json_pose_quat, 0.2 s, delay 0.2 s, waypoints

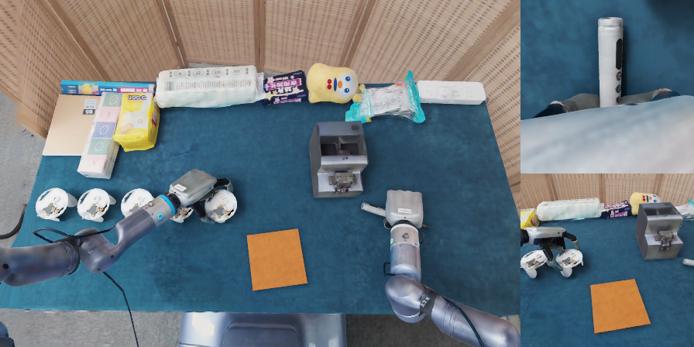R 427 -312 12, 1 4 -100, 97 -24 0, 19, tips 2 99 117, -10 118 145, -13 82 82, -29 80 72, -47 77 73. L 404 153 57, -24 -59 -77, 93 -38 0, 85, tips -2 73 143, 11 148 154, 20 77 85, 31 83 75, 48 83 70. Camera 215 17 829, 35 5 -94, 9 -100 -1
{"right": {"position": [0.427, -0.312, 0.012], "rotation": [0.014, -0.788, -0.615, -0.016], "gripper": 0.019, "thumb": [0.002, 0.099, 0.117], "index": [-0.010, 0.118, 0.145], "middle": [-0.013, 0.082, 0.082], "ring": [-0.029, 0.080, 0.072], "little": [-0.047, 0.077, 0.073]}, "left": {"position": [0.404, 0.153, 0.057], "rotation": [0.190, 0.780, 0.525, -0.282], "gripper": 0.085, "thumb": [-0.002, 0.073, 0.143], "index": [0.011, 0.148, 0.154], "middle": [0.020, 0.077, 0.085], "ring": [0.031, 0.083, 0.075], "little": [0.048, 0.083, 0.070]}}

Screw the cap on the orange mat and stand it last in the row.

{"right": {"position": [0.428, -0.312, 0.012], "rotation": [0.009, -0.788, -0.615, -0.014], "gripper": 0.036, "thumb": [0.001, 0.095, 0.123], "index": [-0.010, 0.121, 0.145]}, "left": {"position": [0.405, 0.151, 0.058], "rotation": [0.191, 0.781, 0.523, -0.282], "gripper": 0.100, "thumb": [-0.001, 0.067, 0.145], "index": [0.010, 0.152, 0.154]}}
